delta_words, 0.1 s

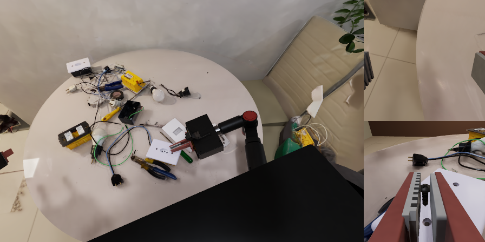R -26 563 276, -93 22 -31, -31 2 95, 6. L -602 527 227, -27 65 71, 93 -1 37, 70. Base. Head -22 55. Camera 658, 0 82 57, 100 0 0

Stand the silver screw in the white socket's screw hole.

R right 1 away 1 tipaway 1 tipleft 1 close 2 L right 0 B500500500 E500499
